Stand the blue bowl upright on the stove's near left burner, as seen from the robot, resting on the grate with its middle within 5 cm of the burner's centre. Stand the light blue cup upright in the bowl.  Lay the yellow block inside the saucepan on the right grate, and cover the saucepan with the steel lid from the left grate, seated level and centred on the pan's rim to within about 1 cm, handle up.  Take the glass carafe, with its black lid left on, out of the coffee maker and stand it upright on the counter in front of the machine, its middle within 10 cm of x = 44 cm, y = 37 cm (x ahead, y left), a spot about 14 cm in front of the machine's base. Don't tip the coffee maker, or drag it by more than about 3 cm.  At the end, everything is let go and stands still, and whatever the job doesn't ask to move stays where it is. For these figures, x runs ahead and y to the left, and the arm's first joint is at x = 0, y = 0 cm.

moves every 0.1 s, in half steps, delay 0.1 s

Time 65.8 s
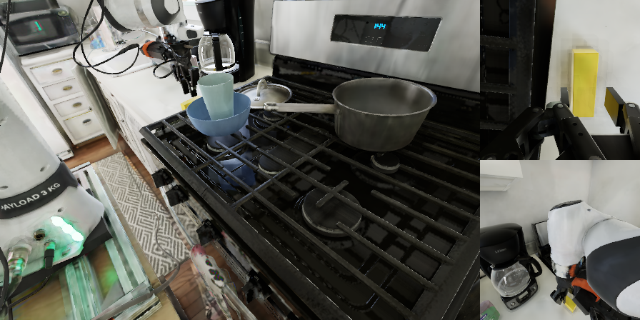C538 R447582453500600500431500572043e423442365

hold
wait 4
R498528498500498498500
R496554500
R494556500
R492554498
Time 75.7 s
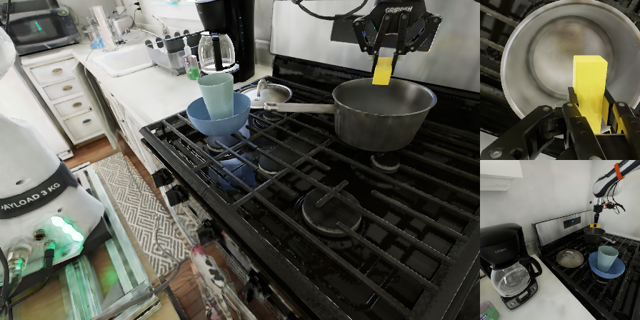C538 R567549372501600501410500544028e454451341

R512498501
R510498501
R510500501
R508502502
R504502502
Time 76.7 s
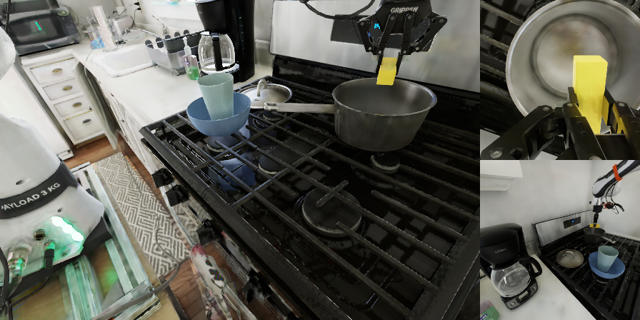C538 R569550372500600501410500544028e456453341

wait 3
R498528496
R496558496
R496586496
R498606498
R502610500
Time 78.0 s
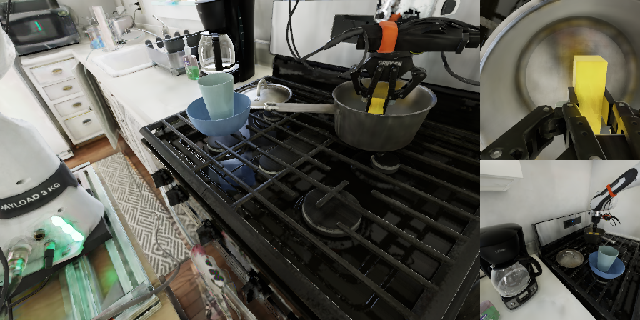C538 R567572371497600500410498545028e462460343

R504538502
R504534502
R502532502
R502524502
R502522502
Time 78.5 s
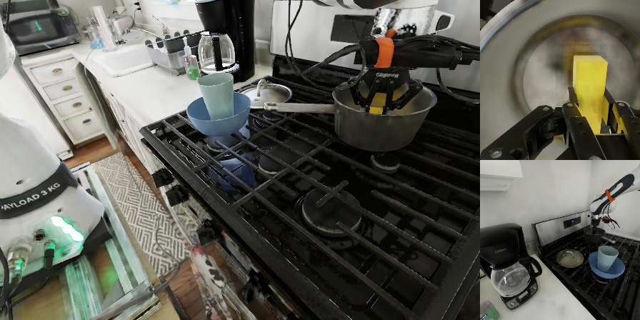C538 R568578371498600500411498545028e463462343

R502522502
R502524502
R502522502
R502518502
R502514502
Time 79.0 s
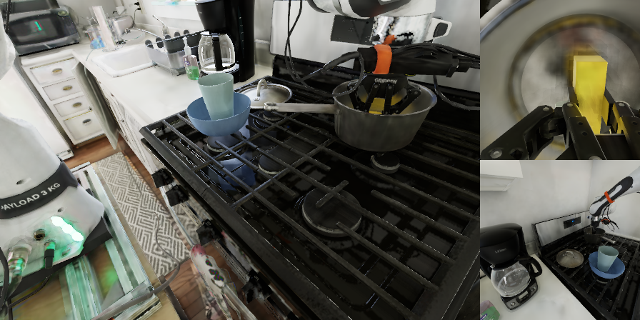C538 R568580371498600500411498545028e464463343

R502510502
R502508502
R500508500
R498504500
hold
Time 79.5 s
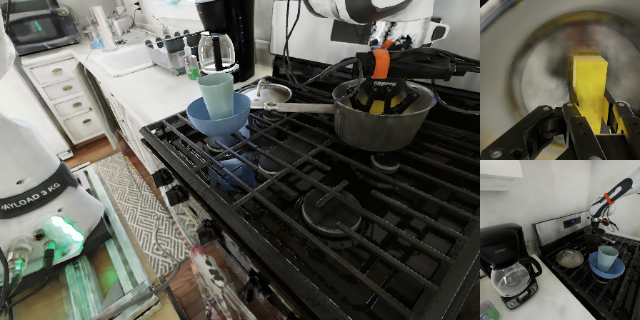C538 R568582372500600501410500545028e464463344

R496502498
R494502498
R494502498
R494500498
R496500498
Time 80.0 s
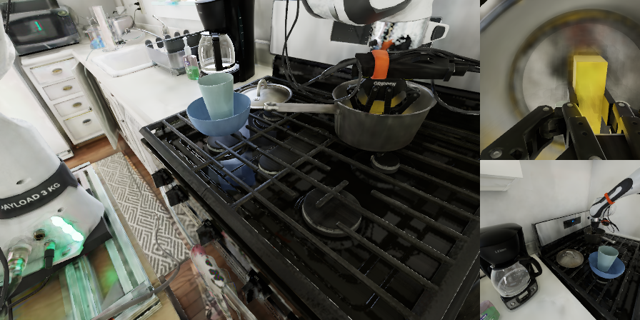C538 R569582372501600501410500544028e464463344

R496502498
R496502498
R496500498
R496500498498500502517
R498500498498500502517
R498500498498500502517
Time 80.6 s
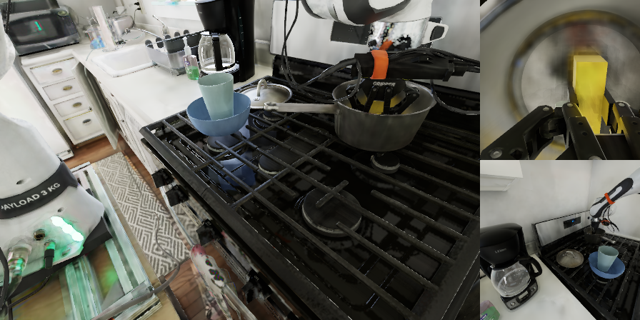C538 R568582372501600501410500544031e464463344

R500498498498500500510
R506494500
R508492502
R508492502
R508492502
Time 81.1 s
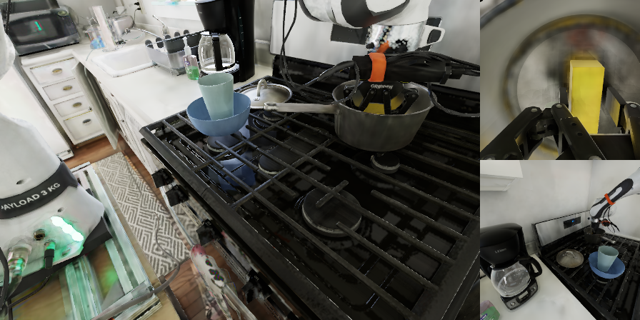C538 R567583371500600500410500544044e464463344

R508492502
R506494502
R502496500
R500450500
R498404500
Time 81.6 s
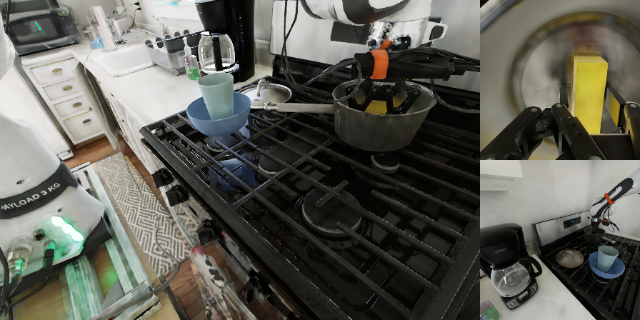C538 R568581371501600500410501544044e463462344

R494366504
R488348507
R467378526
R451418545
R435458562
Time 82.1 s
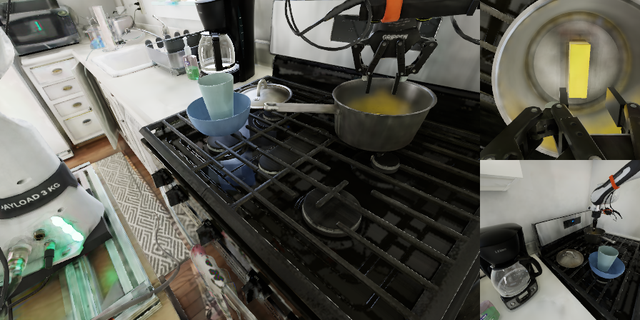C538 R568558373501600499410502544044e457455343

R424486570
R418498571
R418498569
R420496565
R422494565
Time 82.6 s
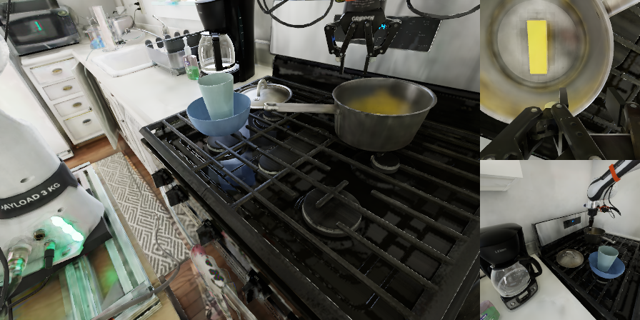C538 R557553387500600499410500544044e450449346

R424496565
R424500566
R426504566
R428506568
R430508568
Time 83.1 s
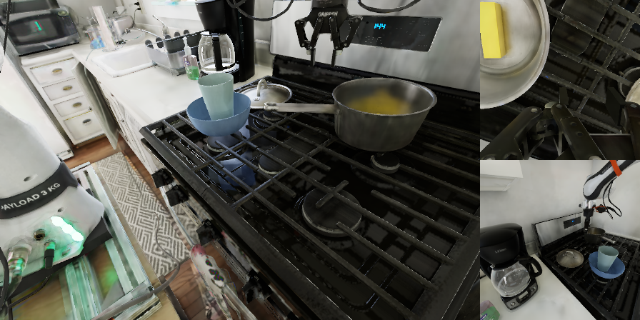C538 R543552401498600499410499544044e444446349

R430510568
R432512568
R432514568
R432516568
R434518568
